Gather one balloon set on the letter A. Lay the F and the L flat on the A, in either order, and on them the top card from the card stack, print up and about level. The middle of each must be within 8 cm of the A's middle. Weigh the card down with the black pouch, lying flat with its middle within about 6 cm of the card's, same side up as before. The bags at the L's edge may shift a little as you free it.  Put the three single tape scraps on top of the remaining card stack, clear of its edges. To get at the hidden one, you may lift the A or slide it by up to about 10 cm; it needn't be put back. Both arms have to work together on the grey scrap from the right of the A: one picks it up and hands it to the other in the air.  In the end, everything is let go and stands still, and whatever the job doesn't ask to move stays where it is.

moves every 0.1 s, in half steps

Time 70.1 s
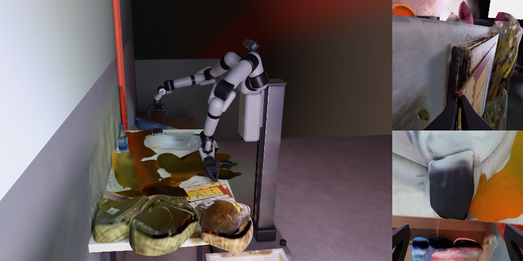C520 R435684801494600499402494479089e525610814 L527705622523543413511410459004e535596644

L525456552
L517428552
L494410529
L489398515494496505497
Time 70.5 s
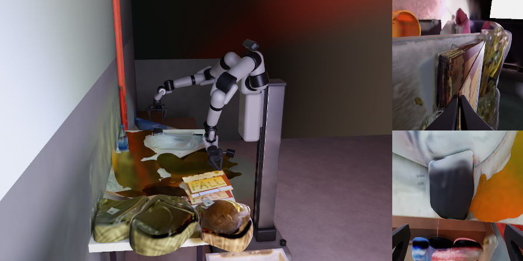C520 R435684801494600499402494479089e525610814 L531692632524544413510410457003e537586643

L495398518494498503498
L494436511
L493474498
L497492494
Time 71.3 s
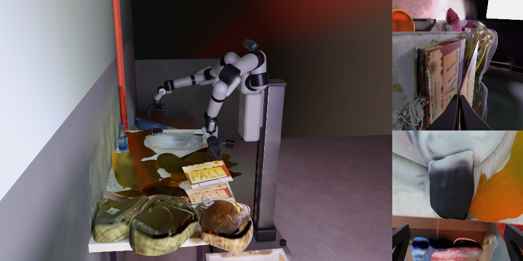C520 R435684801494600499402494479089e525610814 L530682634523543413511410458002e540578643

L496496498
hold
hold
hold
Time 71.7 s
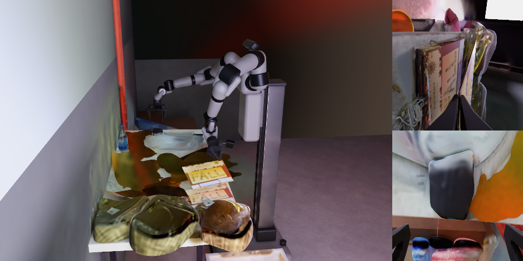C520 R435684801494600499402494479089e525610814 L530682633524543413511409459002e540578643

hold
L497502508e496500504
L489506529503504500498e481504517
L477512561506510500498e461506538
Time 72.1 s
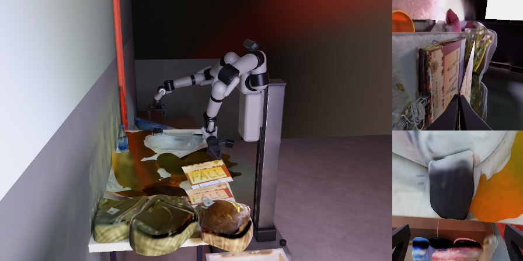C520 R435684801494600499402494479089e525610814 L529683637523543413510410458002e537579646

L471518593507514502498e444510561
L470522613507516502498e435514580
L476524626507520502499e435516596
L486520631506522500499e442514609
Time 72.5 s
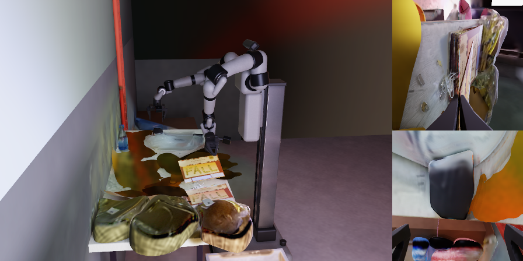C520 R435684801494600499402494479089e525610814 L525686659514545412505411455002e526581661

L497518632506522500499e451512616
L505514622505522503499e464510616
L513510607503520503499e477508609
L518508589501518501499e488508594
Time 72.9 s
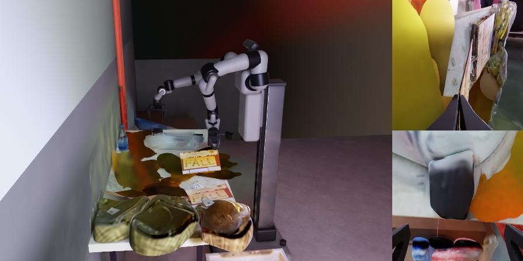C520 R435684801494600499402494479089e525610814 L527688682503546411499411454002e519583682

L515508567503514503499e495506575
L509506540503508503499e499502547
L499504514e500500518
L496504501
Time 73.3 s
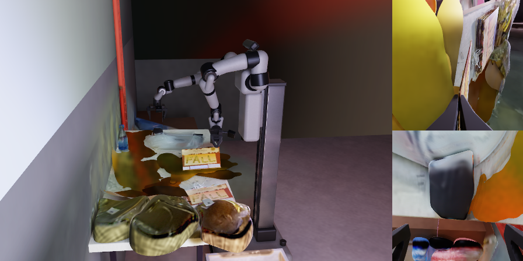C520 R435684801494600499402494479089e525610814 L529688689498546411497411454001e519584691

L496502498
hold
L499504501
L499504501
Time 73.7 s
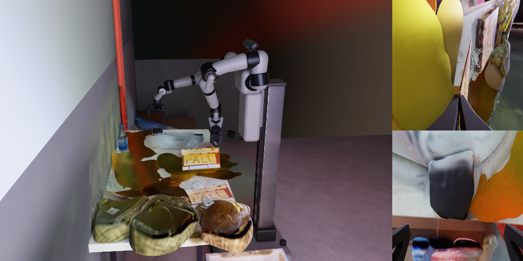C520 R435684801494600499402494479089e525610814 L529688689498547412498412453001e519584691

hold
L500530508503500500514
L499558517506500500506
L504564523507502499500
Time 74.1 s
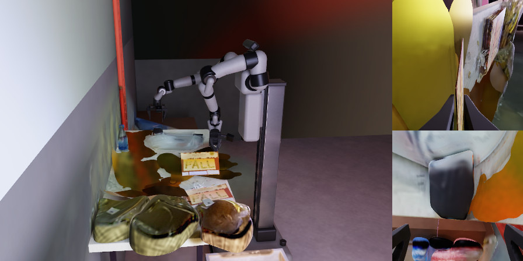C520 R435684801494600499402494479089e525610814 L528695689498548412500412452007e518589691

L509562525511502498500e498544518
L505568520516502499500e498542510
L503542530513500499512
L506518546509502498512
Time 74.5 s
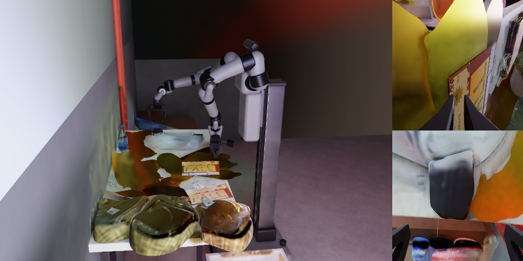C520 R435684801494600499402494479089e525610814 L529705693498554416499416446012e518595693

L505476547513502499513
L503444543520500498507
L500416524527500500507
L493406501528498502505
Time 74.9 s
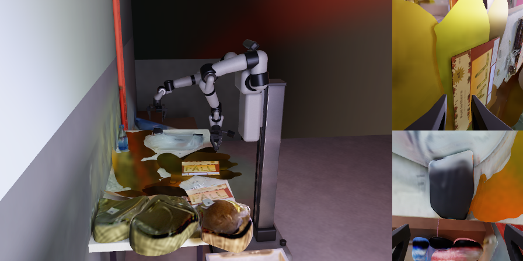C520 R435684801494600499402494479089e525610814 L530693701498567426498426433023e519584691

L495438494516500499500
L493478495
hold
L504500504
L504502504
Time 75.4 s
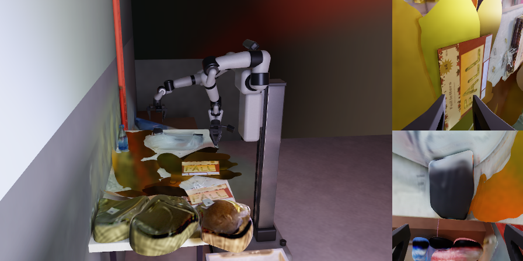C520 R435684801494600499402494479089e525610814 L529688700498570429499429430025e521575687

hold
hold
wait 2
L497502503503500500500e500500494
L491508505510496499500e500502482
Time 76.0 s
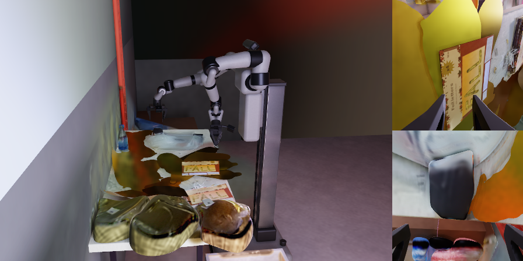C520 R435684801494600499402494479089e525610814 L529689701499571430498430429025e521576686

L481516509518494500500e500506465
L465520512527490500500e502510445
L456524510533488500500e505514428
L448528501537484502500e513518416
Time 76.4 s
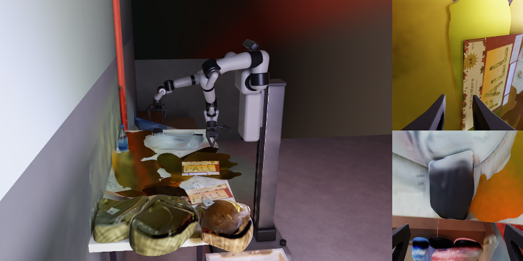C520 R435684801494600499402494479089e525610814 L523693704503584446502446416025e522578675

L444528486538482503500e521520406
L438528470539480505500e531520400
L437526451539478508500e541520396
L442526429535476509500e552520397
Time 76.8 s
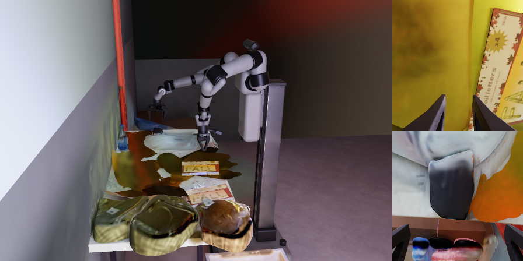C520 R435684801494600499402494479089e525610814 L511699699504596474514474405025e528582656

L454524407529478509500e562520401
L466522388526478509500e570516407
L484522372522478507500e578510416
L501520357515478505500e580506428
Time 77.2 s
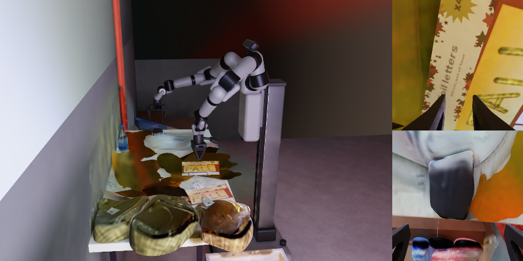C520 R435684801494600499402494479089e525610814 L505703678501600494528494404025e542585638

L518516355510480505500e580500439
L533512360507482502500e578496449
L544506369504484502500e572492460
L549504384503486500500e564490469
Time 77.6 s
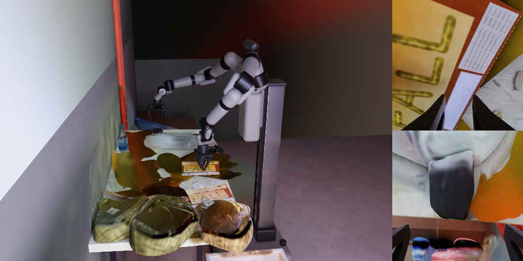C520 R435684801494600499402494479089e525610814 L512705653500600500539500408025e556584629

L548500403501490499500e552490480
L534498427499492499500e537492488
L521498454e523494493
L507498481e510498496
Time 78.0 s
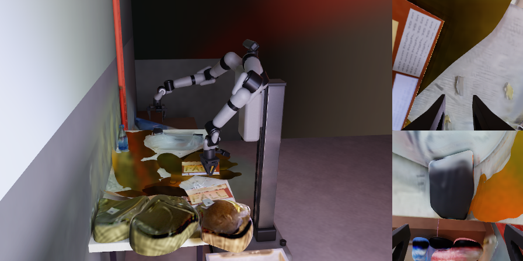C520 R435684801494600499402494479089e525610814 L518705641501600500543500410025e563583626

L499498493
L497498497
hold
hold
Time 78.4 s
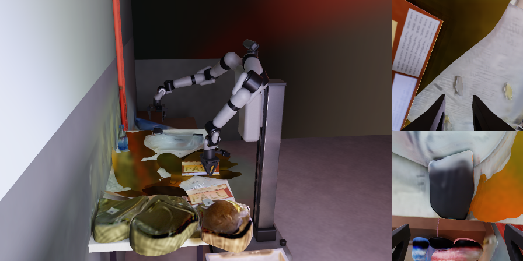C520 R435684801494600499402494479089e525610814 L518705640501600500543500410025e563583626

L499500496
L497500497
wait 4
L499504499500502500500
L497510497500506500500
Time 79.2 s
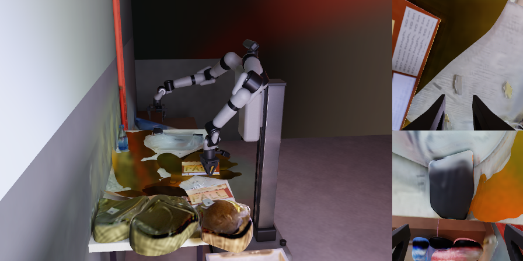C520 R435684801494600499402494479089e525610814 L518705640501600500542500409025e563583626

L499512499500506500500
L499512501500506500500
L496512504503508500500
L496512501500508500500
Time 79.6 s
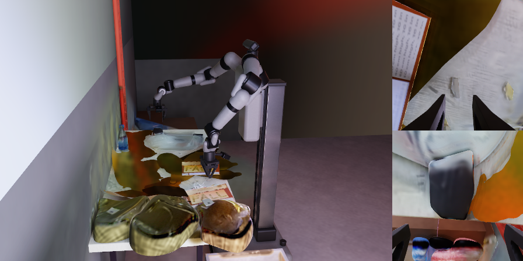C520 R435684801494600499402494479089e525610814 L518707639500600500538500408025e561585626

L496512501500508500500
L496512504501508499500
L499512501501506499500
L497512503500506500500
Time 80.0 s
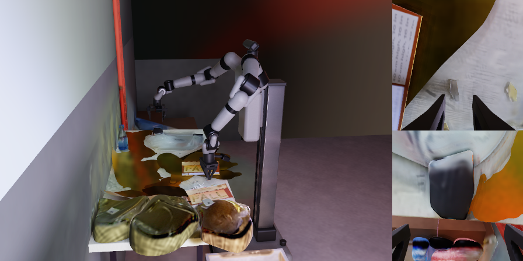C520 R435684801494600499402494479089e525610814 L517709639500600500534500406025e560586627

L497512503500508500500
L496512501501508499500
L497508503
L498506504
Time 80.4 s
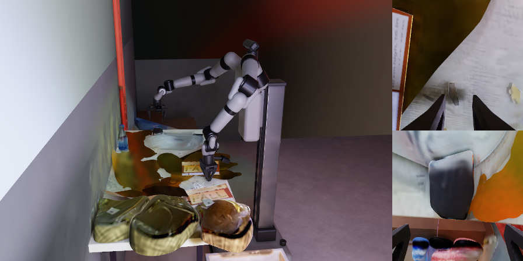C520 R435684801494600499402494479089e525610814 L517711638501600500531500405025e558588627

L498506504
L500508503
L499508501
L497508503
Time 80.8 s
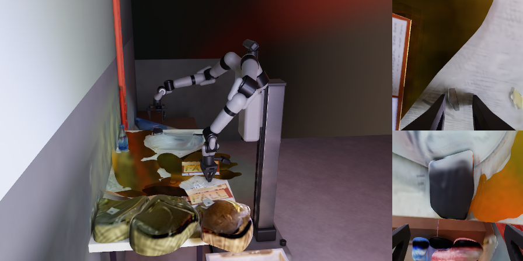C520 R435684801494600499402494479089e525610814 L517712638501600500530500405025e558588627

L497506503
L500500500
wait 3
L499502501
L499504501
L499504501500500500481
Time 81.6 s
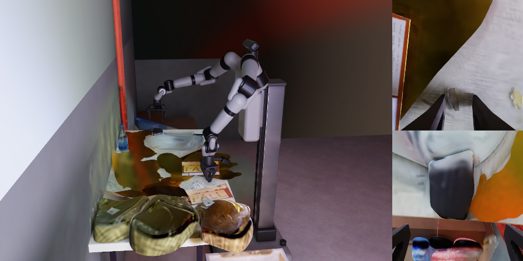C520 R435684801494600499402494479089e525610814 L517712639501600501530500405020e558589627

L499504501500500500481
L502504496499498499492
L505504493
L505504493
L503504492
L505504493
L503504495
L505504493
L503504492
L503504492
L505504493
L505504493
L505504493
L502462482
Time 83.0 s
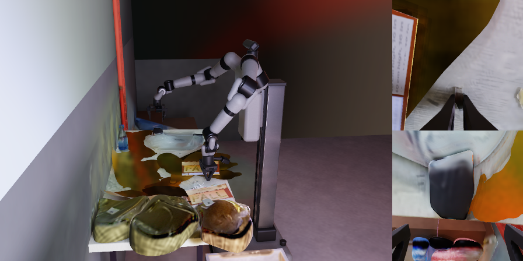C520 R435684801494600499402494479089e525610814 L517712639501600502530501404007e558588627

L502422469
L494420446497494500500
L492448432496488501500
L501476450499490499500
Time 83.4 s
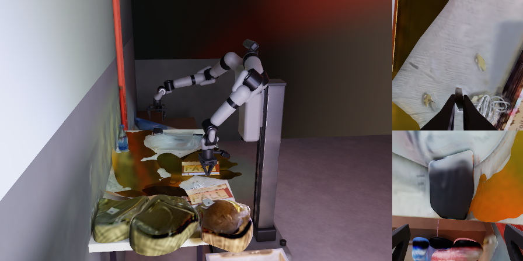C520 R435684801494600499402494479089e525610814 L516700630501600499533499406007e563581627

L500488446501488499500
L491494436501486501500
L491498427499484501500
L504504435500484497500
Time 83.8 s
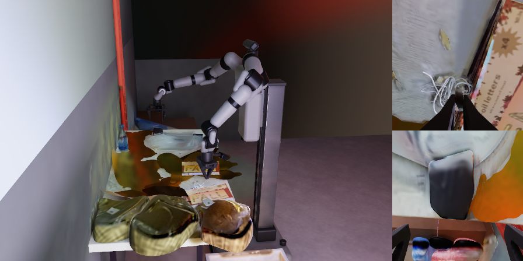C520 R435684801494600499402494479089e525610814 L515698616500600499543499410007e563582626

L501502432500484497500
L494502433501486499500
L495508443501488499500
L498514453501490499500
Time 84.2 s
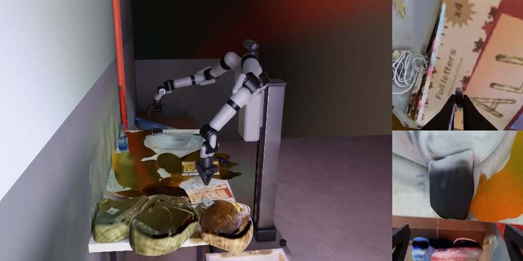C520 R435684801494600499402494479089e525610814 L513699602500600498552499414007e560585626

L500514465503492497500
L500510473503494497500
L498516483
L499520490
